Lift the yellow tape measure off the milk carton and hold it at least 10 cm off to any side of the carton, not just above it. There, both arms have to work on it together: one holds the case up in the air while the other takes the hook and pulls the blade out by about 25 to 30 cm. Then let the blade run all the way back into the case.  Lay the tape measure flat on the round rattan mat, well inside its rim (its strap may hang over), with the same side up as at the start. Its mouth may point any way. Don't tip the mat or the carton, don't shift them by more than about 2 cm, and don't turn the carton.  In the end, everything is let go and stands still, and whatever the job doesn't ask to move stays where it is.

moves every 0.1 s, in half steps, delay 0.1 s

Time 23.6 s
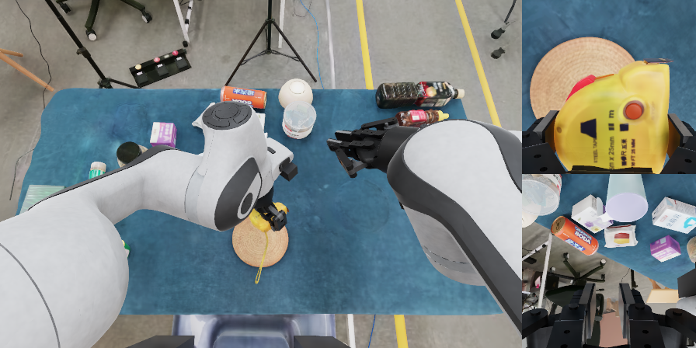C568 R535622314449568552429501430018e554545170 L501674286510599487570484431067e438545217

R501492498494502498500 L491636467530504522490
R500490500 L499618485517506511490
R499488502 L503606497509506504490
R499488504 L505588504504506500490
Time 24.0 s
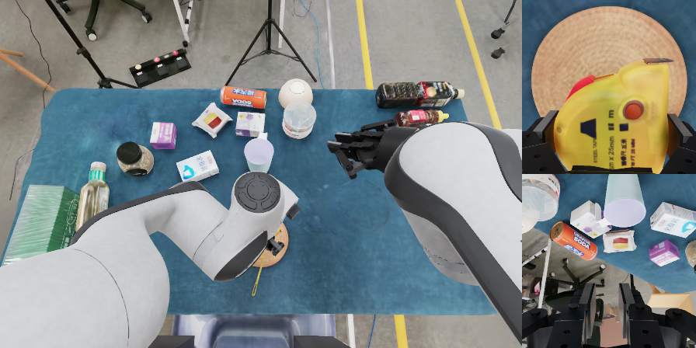C568 R535622313450570551428500430018e553545170 L499692281500600498571499429067e442548221

R499490504 L505572504
R499494502 L507552503
L512538502
L514524503504504500490
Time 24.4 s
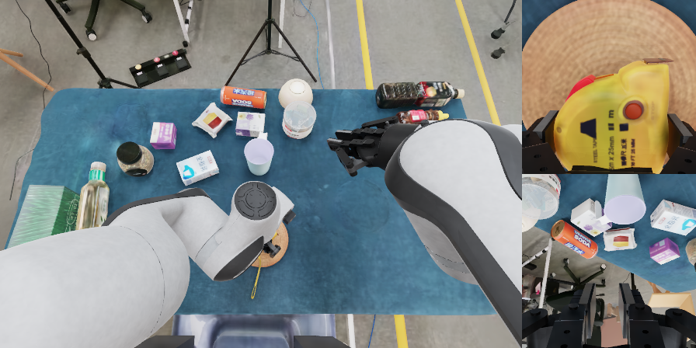C568 R535620314450570551428500431018e553545170 L498700281500600498571498429067e446551227

L516516504504504500490
L516512504504504500490
L514512503504504500490
L512512502504506500490
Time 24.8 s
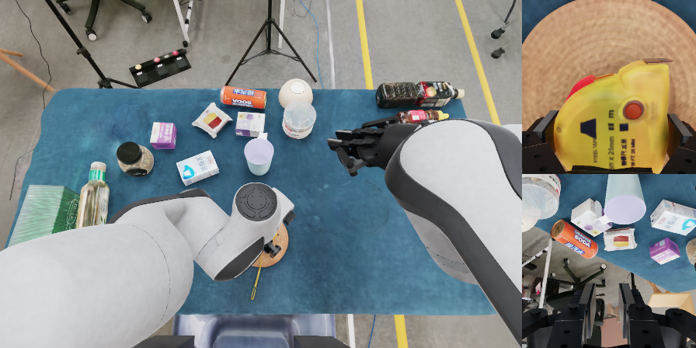C568 R535620314450570551428500431018e553545170 L498701281500600498571499430067e447552228

L512514502504506500490
L510512502
L508510501
L504506501
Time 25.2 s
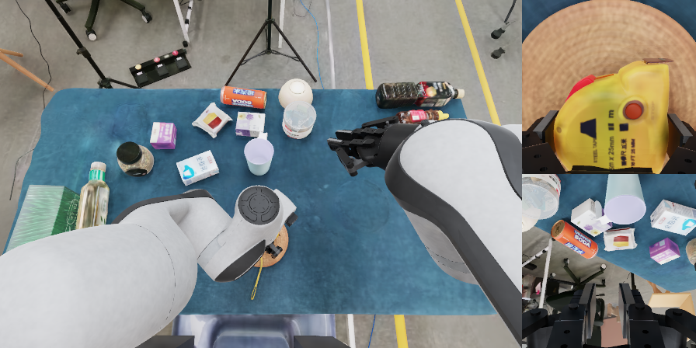C568 R535620314450570551428500431018e553545170 L499702281500600500570500428067e447552229

hold
hold
hold
hold
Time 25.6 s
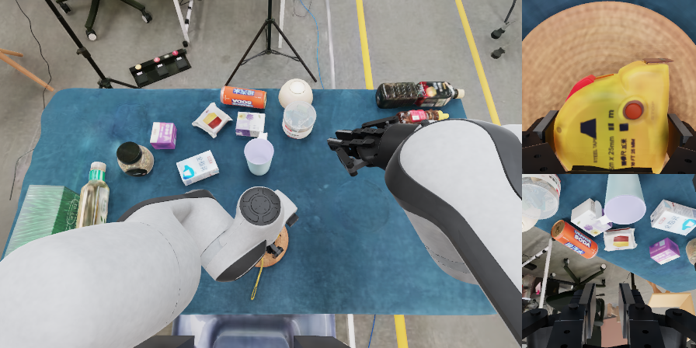C568 R535620314450570551428500431018e553545170 L500703282500600500569500428067e448553229

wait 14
L498502499
L498508499
L498512499
L498514499
L498516499
L499516497
L499516497500498500518
L499516497500498500518
L499516497500500500518
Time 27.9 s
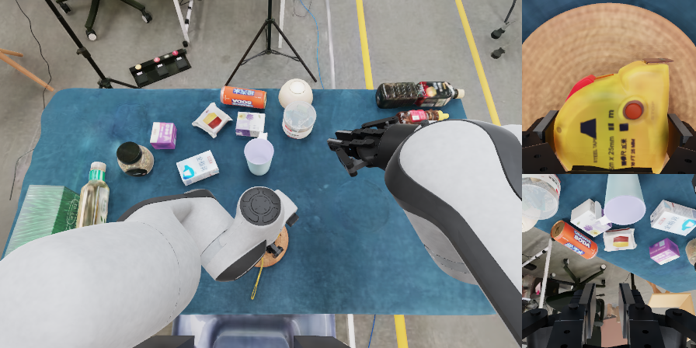C568 R535621314450570551428500431018e553545170 L500703282500600500569500428073e448553229

L499516497498500499512
L497506497
L497494497
L499462497
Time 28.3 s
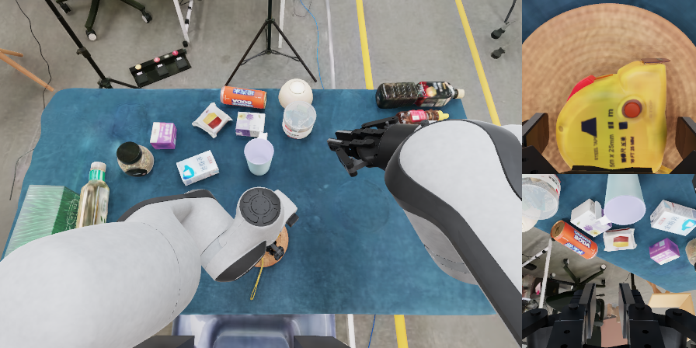C568 R535621314450570551428500431018e553545170 L500703282500600501569500428085e447552228

L498430499
L497388497
L496354494
L497364490
L498386489
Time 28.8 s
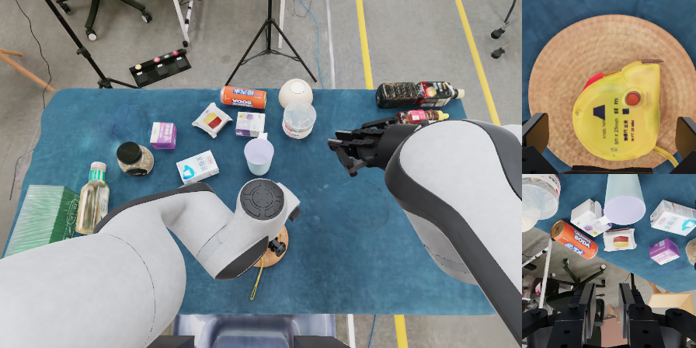C568 R535621314450570551428500431018e553545170 L500691283499600502570502429085e444549223

L497432486494502498500
L496468483493504497500
L496492481492504499500
L497500480490504498500
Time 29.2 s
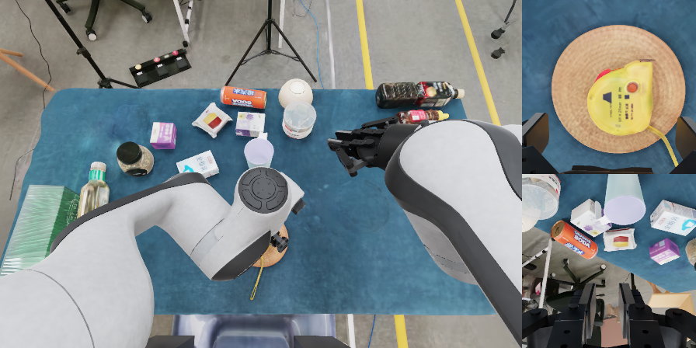C568 R535621314450570551428500431018e553545170 L500680284499600504570503429085e438545214

L496498481492504499500
L497498484493504497500
L499496487493502497500
L499494491
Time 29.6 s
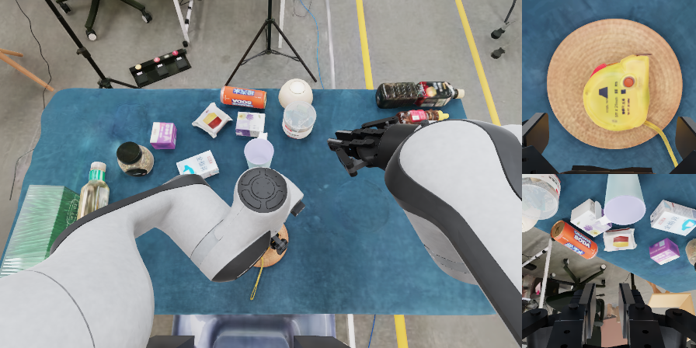C568 R535621314450570551428500431018e553545170 L500680282500600501570501428085e438545214

L498494495
L499492497
L500492500
L500494500
